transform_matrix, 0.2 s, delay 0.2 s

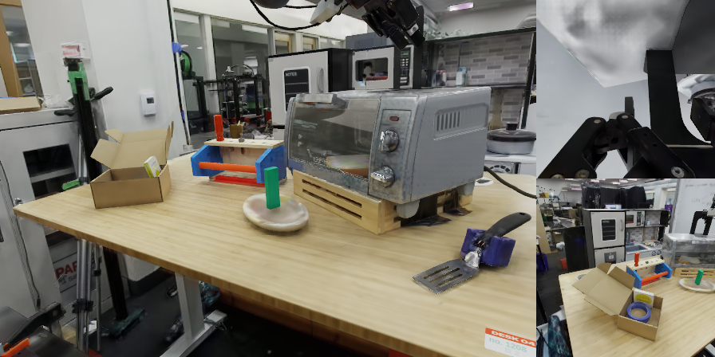R 724 -326 342, 38 -53 -76, 80 60 -2, 53. Camera -25 -445 296, 81 51 -29, 51 -86 -7
matrix: -0.462 0.799 0.385 0.724 0.598 0.601 -0.530 -0.326 -0.655 -0.015 -0.755 0.342; gripper: 0.053

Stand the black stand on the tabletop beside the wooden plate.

matrix: -0.457 0.788 0.412 0.740 0.587 0.616 -0.526 -0.337 -0.668 0.001 -0.744 0.329; gripper: 0.054
